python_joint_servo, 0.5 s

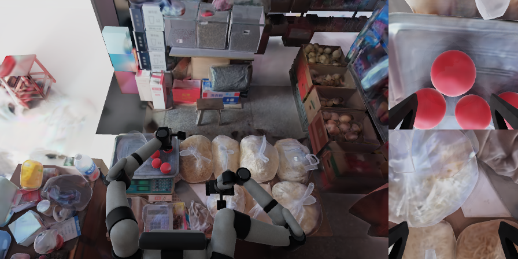R joints -3 74 -6 -142 -25 -51 -92, 307 -188 175, 2 -2 -100, -1 100 -2, 89. L joints -59 17 -55 -72 -22 44 -76, 579 93 192, 10 0 -100, -99 -9 -10, 72. Camera -122 -46 1345, 57 -1 -82, 1 -100 2
right.servo_j([-0.061, 1.294, -0.098, -2.485, -0.429, -0.895, -1.609])
right.gripper.move(0.089)
left.servo_j([-1.028, 0.303, -0.953, -1.252, -0.389, 0.776, -1.328])
left.gripper.move(0.072)

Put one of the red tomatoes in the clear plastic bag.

left.servo_j([-0.988, 0.276, -0.938, -1.208, -0.417, 0.745, -1.300])
